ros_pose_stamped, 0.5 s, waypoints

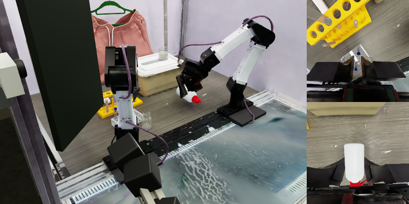R 190 -143 62, 69 -4 -72, -4 -100 2, 58. L 238 156 108, 43 -23 -87, -49 -87 -1, 24. Camera -684 659 723, 71 -48 -52, -57 -82 0
right_pose: {position: {x: 0.1903, y: -0.1432, z: 0.0616}, orientation: {x: 0.927, y: -0.013, z: 0.374, w: 0.017}}
right_gripper: {position: 0.0580}
left_pose: {position: {x: 0.2379, y: 0.1560, z: 0.1084}, orientation: {x: 0.935, y: -0.248, z: 0.248, w: 0.059}}
left_gripper: {position: 0.0236}

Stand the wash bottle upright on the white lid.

right_pose: {position: {x: 0.2080, y: -0.1314, z: 0.1201}, orientation: {x: 0.924, y: 0.171, z: 0.330, w: 0.089}}
right_gripper: {position: 0.0473}
left_pose: {position: {x: 0.2461, y: 0.1635, z: 0.1242}, orientation: {x: 0.929, y: -0.248, z: 0.266, w: 0.071}}
left_gripper: {position: 0.0245}
